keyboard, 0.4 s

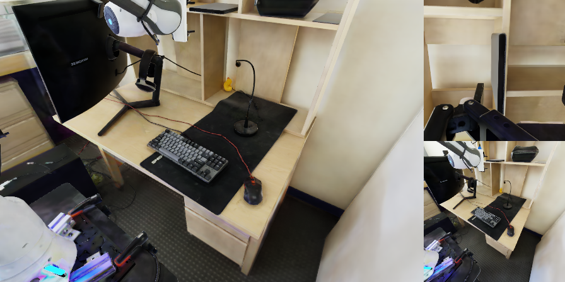R -70 139 917, 59 9 81, -5 100 -8, 88. Camera 631, 0 63 77, 100 -1 0

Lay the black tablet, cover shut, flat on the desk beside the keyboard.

> a1 r2 w3 q1 x1
